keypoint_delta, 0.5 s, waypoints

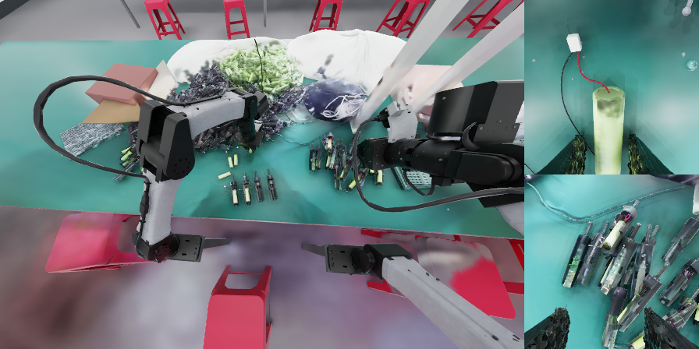R 268 347 220, -10 78 61, 99 -1 16, 46. L -68 550 359, -1 100 0, 96 1 -28, 27. Camera 563, -3 92 39, 100 3 0

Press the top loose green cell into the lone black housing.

R500500500504500501495500499 L498461477485499521537501505
